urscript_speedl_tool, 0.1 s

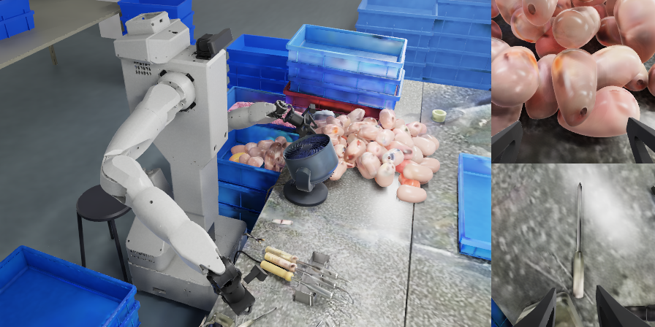R -4 1082 831, 29 94 20, 58 -1 -81, 34. L 327 1045 1791, 85 53 -6, -10 4 -99, 89. Camera 1166, 0 56 83, 100 0 0

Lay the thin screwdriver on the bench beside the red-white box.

speedl(in_tool([0.014, 0.011, 0.021, -0.05, 0.04, -0.01]), a=5) # right
rq_move(161) # right
speedl(in_tool([0.000, 0.000, 0.000, 0.00, 0.00, 0.00]), a=5) # left
rq_move(1) # left
